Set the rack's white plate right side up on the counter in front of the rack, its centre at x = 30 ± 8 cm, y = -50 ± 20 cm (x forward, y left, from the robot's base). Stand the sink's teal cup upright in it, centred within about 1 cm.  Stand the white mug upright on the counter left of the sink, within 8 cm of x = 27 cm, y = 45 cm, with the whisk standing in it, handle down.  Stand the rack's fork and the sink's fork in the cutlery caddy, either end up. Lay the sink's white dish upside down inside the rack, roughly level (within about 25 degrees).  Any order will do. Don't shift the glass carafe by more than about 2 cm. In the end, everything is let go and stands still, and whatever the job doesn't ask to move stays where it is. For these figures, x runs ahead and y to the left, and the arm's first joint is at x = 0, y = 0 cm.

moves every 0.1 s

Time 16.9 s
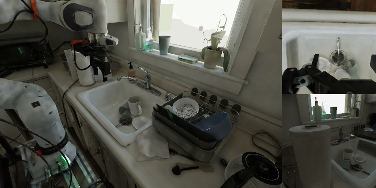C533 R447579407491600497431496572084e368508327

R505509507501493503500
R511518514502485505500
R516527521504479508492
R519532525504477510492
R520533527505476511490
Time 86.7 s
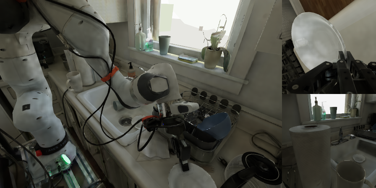C533 R536614310521576439491564576006e423501356

R515531481505489498495
R517532481505488498495
R519534478505487497495
R516528482504490497495
R514529487503493498495
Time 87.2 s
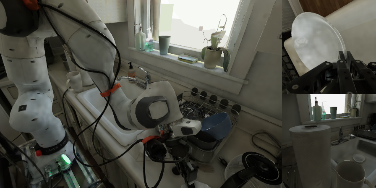C533 R540624301530578445482561577006e432504357

R513528493502494498495
R513528497502495498495
R512526498502496497495
R511523498503497497495
R510519498503498496495e519512500
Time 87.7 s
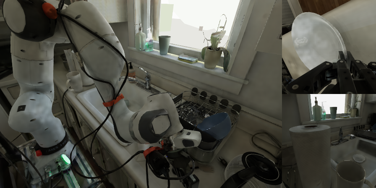C533 R541633299532579447477561576006e440509358

R509515499503499496495
R508513500503500496495
R507512503503500497495
R507513505503500497495
R507512506503500497495
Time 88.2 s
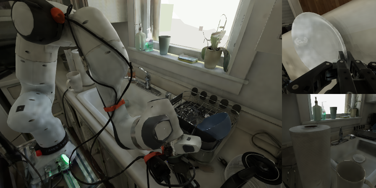C533 R542636297533578447477561576006e443511358

R506511506504501497495
R506509506504501496495
R506506506504501496495
R505505506503500496495
R505504505503500497495
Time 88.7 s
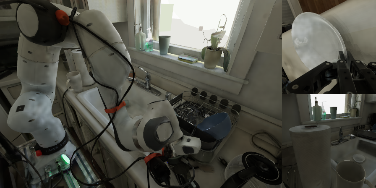C533 R543638298533578447477561576006e445512359

R504503505503500497495
R503503503503501498495
R502502501502501498515
R501501500501500499515
R501500500501500500514
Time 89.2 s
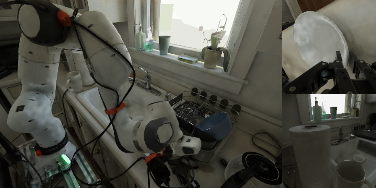C533 R544639299535579449479560577018e446513359

R499501500500500500505
R498502501
R498502502
R498502501
R499501501
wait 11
R491481510
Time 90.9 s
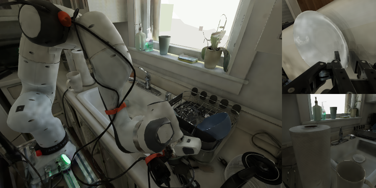C533 R544639299535579449479560577021e445512359

R484461521
R481446531503504500500
R478436537507507500500
R478437540512511499500
R479443541515514499500
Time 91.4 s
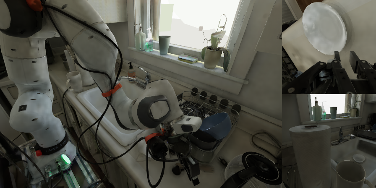C533 R544621309535579450489556582020e431504357

R481448541517516500500
R483451541519517500500
R486454542519517499500
R490453542518516499500
R494454542517516498500
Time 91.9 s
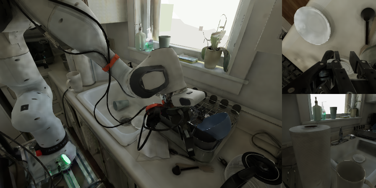C533 R542604323530587461511537592020e416499353

R497455543517517497500
R499458545516517495500
R501459548515518494500
R504460554514518491500
R507460560514519489500
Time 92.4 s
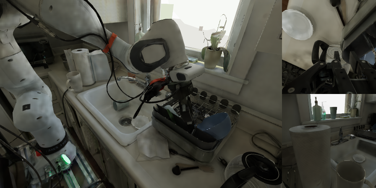C533 R545588340533589470534518592020e410498351

R509466558512517489500
R508472554509516490500
R508477547507514492500
R510484544506515493500
R514488542505515493500
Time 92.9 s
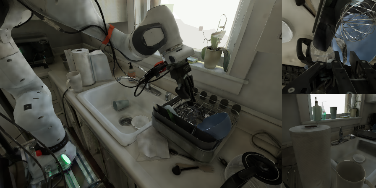C533 R550580358542587474551501586020e408498353

R516493539504515494500
R520501539504516496500
R522507539504517498500
R520508532503515500500
R522513532504515501500
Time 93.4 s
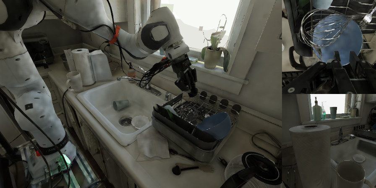C533 R557580374544585472567489573020e416499360

R523516534506516502500
R518514528506513503500
R518519530507514504500
R519523532508515505500
R517522530508514506500
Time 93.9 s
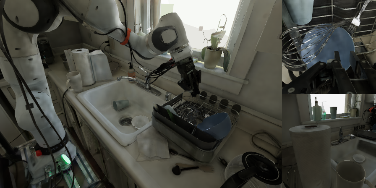C533 R563585382540587471578484561020e425502367

R519526532509514506500
R520529533510515507500
R519528532510515507500
R520530533510515507500
R521530533510515507500
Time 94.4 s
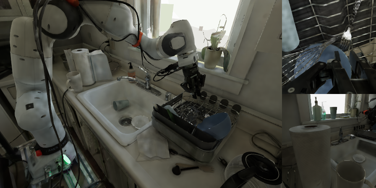C533 R570596393531592475589481542020e437510375

R520529532510514507500
R515521525508510506500
R513518522507509506500
R510516519507508506500
R509514519508508506500
